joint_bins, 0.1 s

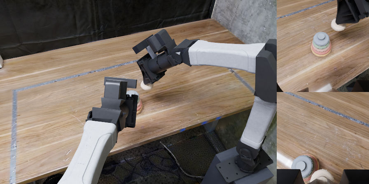R joints 29 97 78 -27 1 1, 384 -39 139, 61 32 -73, 47 -88 1, 18. L joints -30 57 44 -29 0 0, 242 111 139, 65 -37 -67, -50 -87 0, 46. Camera -200 230 746, 65 -25 -72, -37 -93 0

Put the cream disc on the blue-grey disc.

132 132 133 128 128 128 0 128 128 128 128 128 128 160
